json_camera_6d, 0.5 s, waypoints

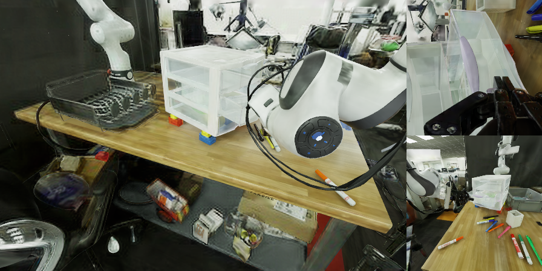R 195 -78 634, 7 -23 97, -4 97 23, 0. Camera 445, 1 -84 -54
{"arm": {"position": [0.195, -0.078, 0.634], "rotation": [0.997, 0.057, -0.056, -0.043, 0.973, 0.229], "gripper": 0.000}}

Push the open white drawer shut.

{"arm": {"position": [0.152, -0.100, 0.673], "rotation": [0.997, 0.050, -0.058, -0.036, 0.975, 0.219], "gripper": 0.000}}
